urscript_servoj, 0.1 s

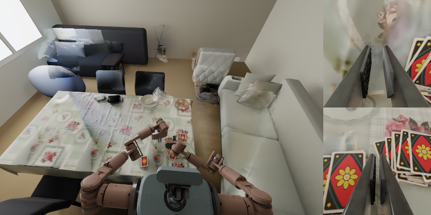R joints -49 103 29 -75 -12 86 59, 539 -33 35, 71 -4 -70, 2 -100 7, 4. L joints -142 -107 147 -51 -35 94 -75, 519 109 23, -1 -1 -100, 36 -93 1, 14. Camera -82 57 1199, 66 4 -75, 8 -100 1
servoj([-0.8631, 1.7997, 0.5148, -1.3133, -0.2028, 1.5062, 1.0239]) # right
rq_move(244) # right
servoj([-2.4704, -1.8689, 2.5707, -0.8883, -0.6059, 1.6375, -1.3113]) # left
rq_move(212) # left

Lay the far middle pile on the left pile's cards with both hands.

servoj([-0.8636, 1.8229, 0.5181, -1.2835, -0.2179, 1.5206, 1.0368]) # right
rq_move(241) # right
servoj([-2.5033, -1.9211, 2.5683, -0.7738, -0.6078, 1.5884, -1.2597]) # left
rq_move(211) # left
